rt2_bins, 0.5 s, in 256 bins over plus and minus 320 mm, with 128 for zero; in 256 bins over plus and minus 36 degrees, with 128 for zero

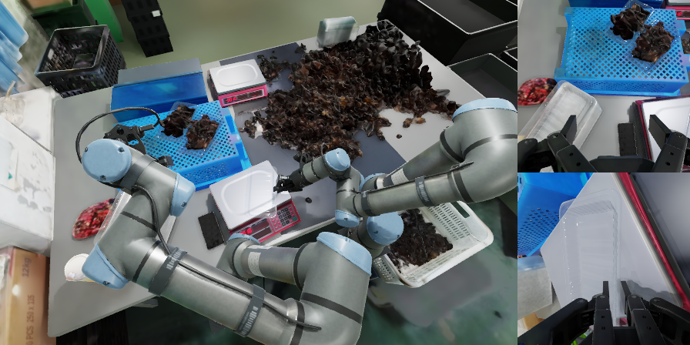R 304 -32 145, 26 58 -77, -32 -71 -63, 17. L 376 371 438, 50 1 -87, 0 -100 -2, 88. Camera -90 207 1055, 47 -19 -86, -37 -93 0

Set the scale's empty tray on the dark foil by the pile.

0 129 130 125 128 128 128 206 128 128 128 128 128 128 0
